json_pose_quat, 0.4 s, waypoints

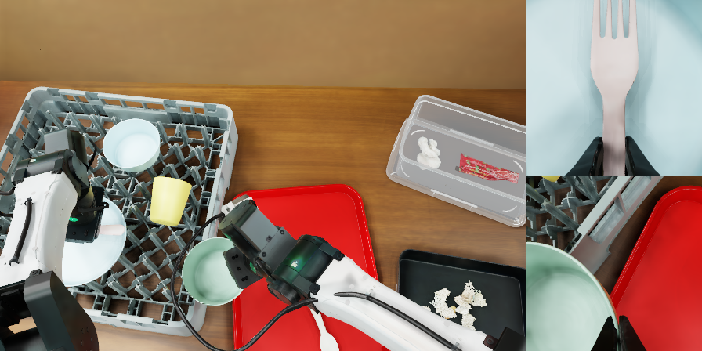R 276 94 163, 33 40 -86, 53 -83 -18, 4. L 327 401 127, -2 25 -97, 100 2 -1, 15. Camera 65 38 891, 45 3 -89, 2 -100 -2
{"right": {"position": [0.276, 0.094, 0.163], "rotation": [0.154, -0.931, -0.249, -0.219], "gripper": 0.004}, "left": {"position": [0.327, 0.401, 0.127], "rotation": [0.095, -0.696, -0.706, -0.085], "gripper": 0.015}}

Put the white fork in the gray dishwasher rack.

{"right": {"position": [0.278, 0.207, 0.159], "rotation": [0.169, -0.936, -0.231, -0.204], "gripper": 0.000}, "left": {"position": [0.329, 0.404, 0.128], "rotation": [0.081, -0.696, -0.709, -0.087], "gripper": 0.000}}
